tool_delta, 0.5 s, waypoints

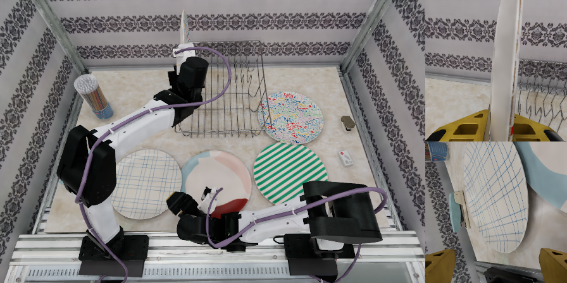R -112 761 213, -63 54 56, 41 84 -35, 66. L -97 579 602, -19 27 94, 98 3 19, 6. Camera 849, -1 87 50, 100 1 0

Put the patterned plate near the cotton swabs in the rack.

R500500500500500500501 L521508550494506496494
